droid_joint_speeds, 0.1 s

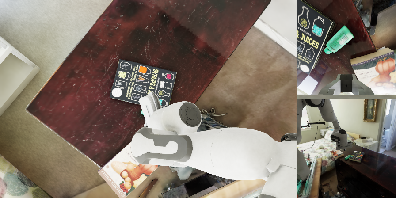R joints -4 24 35 -140 56 174 111, 437 242 106, 10 40 -91, -99 9 -7, 0. Camera 375 269 1340, 12 -5 -99, -41 -91 0

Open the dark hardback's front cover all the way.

[1.26, 0.06, -1.30, 0.17, -1.30, -0.01, 0.84, 1.00]
